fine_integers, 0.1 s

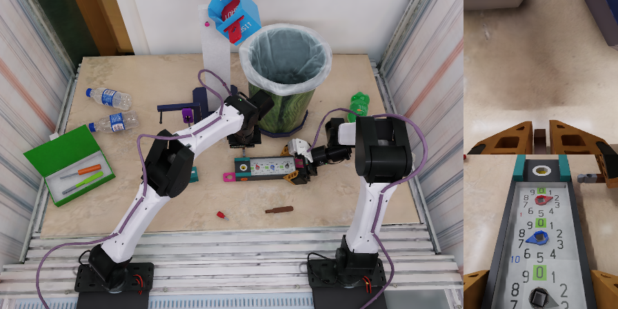R 319 -175 23, -2 86 -50, 100 3 2, 68. L 399 -47 29, 20 -2 -98, 3 -100 3, 8. Camera -168 -5 967, 49 0 -87, -2 -100 -1
31911,-17539,2310,-15497,-16195,-9093,6798,39859,-4733,2907,31014,560,3189,774

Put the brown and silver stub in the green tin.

31912,-17542,2313,-15497,-16192,-9095,2680,39201,-4538,1898,31242,403,2825,336
